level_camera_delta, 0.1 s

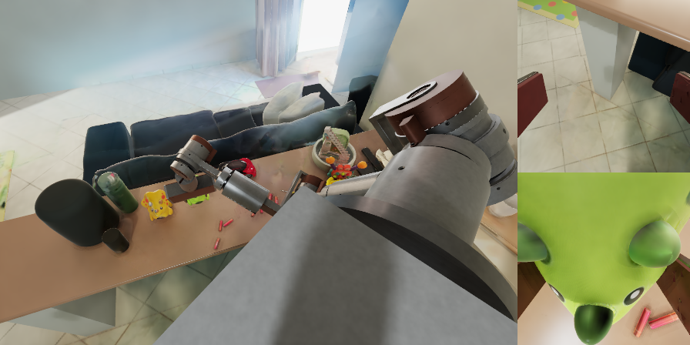R -231 770 499, -12 93 34, 94 0 34, 67. L -692 806 -23, -56 68 48, 65 0 76, 84. Base. Head -49 52. Camera 882, 0 78 62, 100 0 0

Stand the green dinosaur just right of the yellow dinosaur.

R495517498500500499459 L500500500500500500500 B500500501
